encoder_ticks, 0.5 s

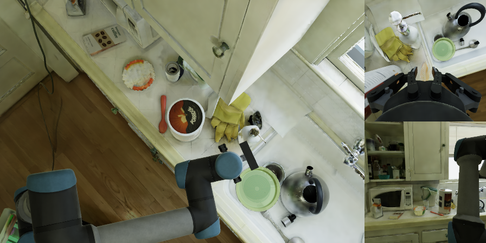R joints -235 -63 84 -119 -86 -12, 524 -478 173, 14 -7 -99, -67 -74 -4, 44. Camera 367 -368 1535, 16 7 -98, 41 -91 0
-622,1330,3003,691,1071,1912,44

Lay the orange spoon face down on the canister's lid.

-623,1313,2970,738,1072,1912,44
